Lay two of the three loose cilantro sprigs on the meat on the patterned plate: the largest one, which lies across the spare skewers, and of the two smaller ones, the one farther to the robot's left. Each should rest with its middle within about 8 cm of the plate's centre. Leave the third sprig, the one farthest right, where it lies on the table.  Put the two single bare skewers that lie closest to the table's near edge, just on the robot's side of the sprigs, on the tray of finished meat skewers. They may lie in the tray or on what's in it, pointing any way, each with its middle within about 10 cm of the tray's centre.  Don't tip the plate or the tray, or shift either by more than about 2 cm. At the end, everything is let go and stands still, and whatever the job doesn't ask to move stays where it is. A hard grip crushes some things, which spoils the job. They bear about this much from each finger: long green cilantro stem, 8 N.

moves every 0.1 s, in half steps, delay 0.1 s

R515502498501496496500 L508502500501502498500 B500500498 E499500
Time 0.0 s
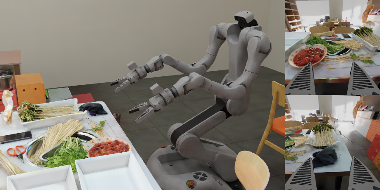C520 R447683759417550474468496595119e601658794 L483682646414542472470502595119e637659683 E500530

R533502495504492495500 L516500501499504496500
R550508492507484490494 L527500500500506494495
R562512490509480486494 L531502501500508492495
R569508494511478485490 L534502500499508491493
R576508490511476485493 L534502500499510489500
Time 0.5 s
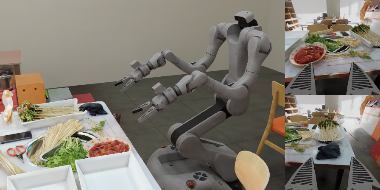C520 R457683758424557468457494590111e600659800 L488682646415546476475504597113e639658680 E500530

R558508495508482488500 L527502502500508492500
R556508496508482488493 L529498501499508491495
R568508489511476485493 L535498502499510489495
R559502493510480486500 L534500500499510489500
R551504509514484488494e433442636 L534498500499510489494
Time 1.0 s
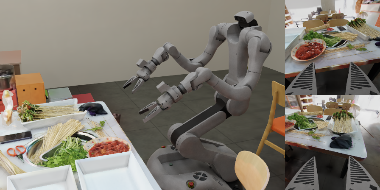C520 R474685754439567457440495580098e596658814 L496682647417554482483506598105e642656673 E500530

R567504508515480484494e431428629 L539498502499512489494
R567502512515478484500e441428612 L537496501499512489500
R571500513517478484493e445424598 L539498497497512489494
R563498513517478486493e452426575 L542498498498512487494
R541492510511482491500 L537498501499510489500
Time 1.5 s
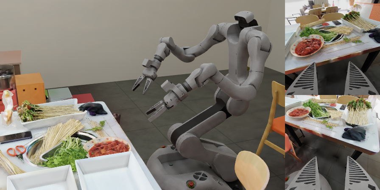C520 R493688752457578455425497567087e585646836 L505682648421561491494507600094e646651662 E500530

R544492501509482490493 L541500488496508486495
R566502489510478486493 L547500483495510484495e533412412
R554496494510482488500 L547498475494508486500e527424431
R552492493514480494493e466438523 L546496474493510488494
R557496490519476500493 L547500489496512486494
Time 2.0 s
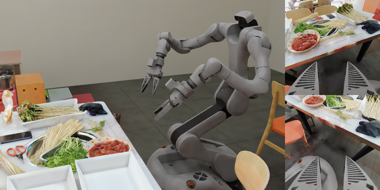C520 R509689750475586456415501552076e577633844 L515682649427569498505508600086e653635644 E500530

R531482493511482504500 L537500495497510489500
R539486489512480502494 L538498486497510489494
R561498485517476499493 L545500497498512485494e516428467
R545486484512480502500 L538500493497510489500e515432471
R536482486511480504493 L533492481497508491494
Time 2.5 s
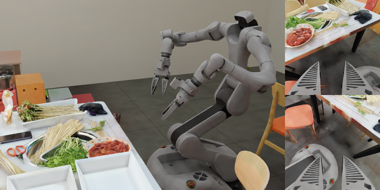C520 R523689748484592464406497534064e570621844 L526682649436576505517508598075e657620636 E500530

R557494484517476499493e464436483 L544498494498512487494
R548488481513480500500e465442479 L537498495497510489500e512434483
R535476473511480505493 L537496495497510489495e514426483
R556490473515476500493 L539490489497510489495
R551492476513478500500 L533488489499508491500
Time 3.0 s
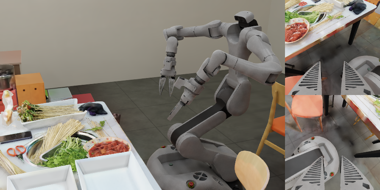C520 R536689745491596474401495516051e563609839 L536683649445583509527507596065e660605632 E500530

R545486476512478502493 L534492492497510491494
R561496479517476499493e471440445 L541496496497512489494e506446495
R551492478515478500500 L533492495497510491500e505450497
R545486470512478502494 L528486492499510491495
R562498475515476498493 L532490497499512491495
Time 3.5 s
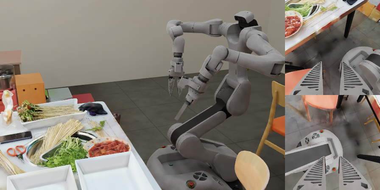C520 R550689741496599485400495497041e556598827 L546683649455588513536504593056e662594631 E500530

R555498477513478500500 L525488495498510493500
R557498478515478500493 L526492497498508493500
R562500481515476498493e494446423 L526494497498508493500
R554498481513478498500e498446430 L525498495498508493500
R536494478510484501500 L520496496498506493492
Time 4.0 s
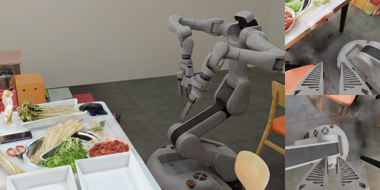C520 R565689737500600498403500477028e554588811 L554682649463591516544502590052e662589631 E500530

R529498480508486502500 L515494498497506495492
R531500487508488500500 L513496500
R526502496509490499500e507458464 L511498497499502498500
R519500500504494499500e506448479 L509500499
R504494487499496502493 L506500500499502498500
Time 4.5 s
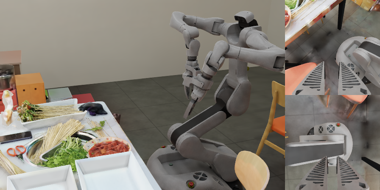C520 R572689735500600505405502468028e555581799 L557681648466593517547501588044e663587631 E500530

R509496490502496501493 L506500500
R512500493e508462480 L506500500
R511500497502496501500e510452482 L509500499501502498500
R513496491502494501500 L508502500
R512498493 L504500499498502499500
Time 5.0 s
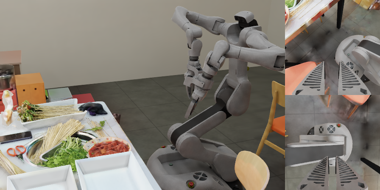C520 R575688733500600507406502465021e557573796 L559681649468593517548500588044e663586631 E500530

R506502495e508474488
R500500500e506476495
R501496496 L501500496
L501500496
R504500499
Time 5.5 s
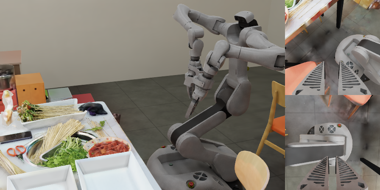C520 R575688732499600507407502464021e558569793 L560681649468593517549501587044e663586631 E500530

R504500499
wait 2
B505501500
B510502500
B515503500
B519504500
B521504500
B521505500
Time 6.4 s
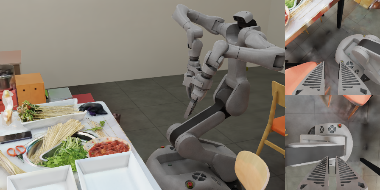C520 R573688731499600507407502463021e556569792 L557681647468593517549501587044e661586630 E500530

B522505500
B522505500
B522505500
B522505500
B522505500
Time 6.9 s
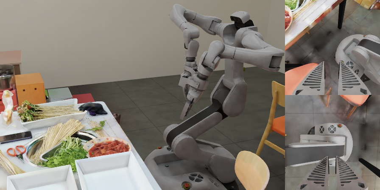C520 R568688728499600507407502463021e550569789 L552681645468593517549501587044e655586627 E500530

B522505500
B521505500
B521505500
B521505500
B522505500
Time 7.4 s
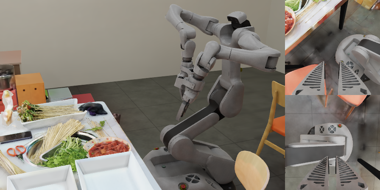C520 R562688725499600507407502463021e544569786 L546681642468593517549501587044e650586624 E500530

B522505500
B522505500
B522505500
B522505500
B522505500
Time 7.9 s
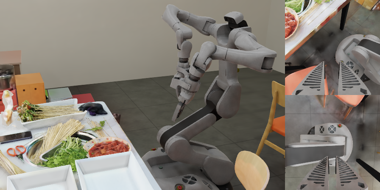C520 R556688722499600507407502463021e539569783 L540681639468593517549501587044e644586621 E500530

B522505500
B522506500
B522506500
B521506500
B521505500
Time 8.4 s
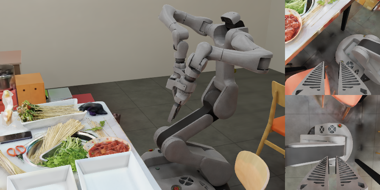C520 R551688719499600507407502463021e533569780 L535681636468593517549501587044e639586618 E500530

B521505500
B522505500
B522505500
B522505500
B522505500
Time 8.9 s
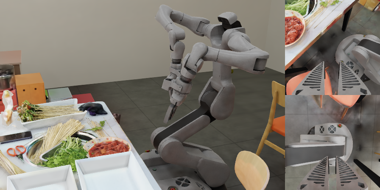C520 R545688716499600507407502463021e528569777 L529681633468593517549501587044e633586615 E500530

B522505500
B522505500
B522505500
B522505500
B522505500
